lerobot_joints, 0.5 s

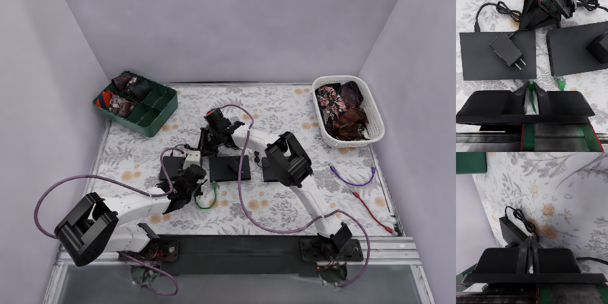R joints 43 143 111 -19 -24 48, 372 166 16, 16 69 -71, 13 -72 -68, 0. L joints -44 71 24 -3 -26 -30, 237 161 26, 72 -7 -69, -8 -100 2, 12. Camera -188 19 950, 52 2 -85, 0 -100 -2
{"right_j1.pos": 42.8, "right_j2.pos": 142.5, "right_j3.pos": 110.9, "right_j4.pos": -18.5, "right_j5.pos": -23.7, "right_j6.pos": 47.9, "right_grip.pos": 0, "left_j1.pos": -43.6, "left_j2.pos": 71.1, "left_j3.pos": 23.6, "left_j4.pos": -2.8, "left_j5.pos": -26.0, "left_j6.pos": -29.6, "left_grip.pos": 13}

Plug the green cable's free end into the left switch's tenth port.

{"right_j1.pos": 44.0, "right_j2.pos": 142.2, "right_j3.pos": 109.8, "right_j4.pos": -20.8, "right_j5.pos": -27.5, "right_j6.pos": 48.0, "right_grip.pos": 0, "left_j1.pos": -42.7, "left_j2.pos": 71.8, "left_j3.pos": 24.5, "left_j4.pos": 3.4, "left_j5.pos": -28.6, "left_j6.pos": -29.4, "left_grip.pos": 0}
